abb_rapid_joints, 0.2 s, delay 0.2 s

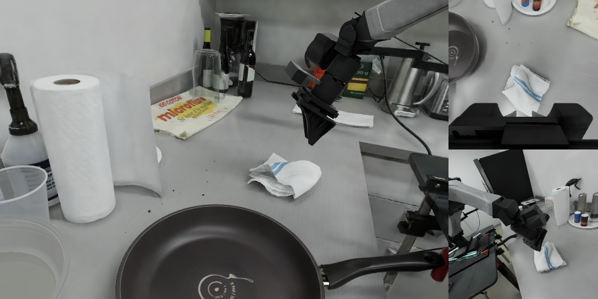R joints -39 143 109 -41 -22 -52, 414 -295 138, 42 13 -90, 29 -96 -1, 34. Camera 432 392 434, 25 -85 -47, -95 -31 7
MoveAbsJ [-38.9,142.8,109.3,-41.2,-21.6,-52.4], vmax, fine, tool0;
g_MoveTo 34.4;

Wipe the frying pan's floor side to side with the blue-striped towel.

MoveAbsJ [-33.2,154.6,119.1,-37.3,-20.3,-47.5], vmax, fine, tool0;
g_MoveTo 36.6;
